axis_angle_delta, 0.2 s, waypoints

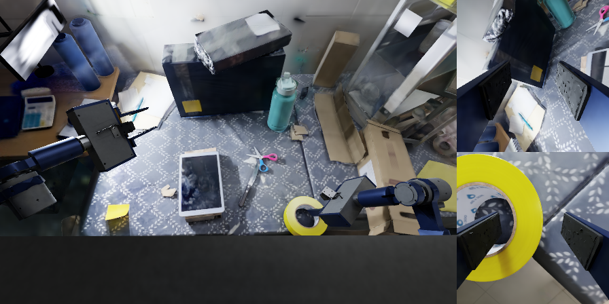R 363 -306 57, 24 24 -94, 71 -70 1, 68. L 531 232 302, 75 -52 -41, -61 -32 -72, 49. Base. Head 0 57. Camera 120 2 776, 54 0 -84, 0 -100 0

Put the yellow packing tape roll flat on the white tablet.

right position: 0.1 0.2 -0.7; rotation: 0.75 0.22 -0.62 0.9; gripper: 6.9
left position: 0.0 0.0 0.0; rotation: 0.22 -0.71 0.66 0.2; gripper: 4.9
head: 0.0 -0.1
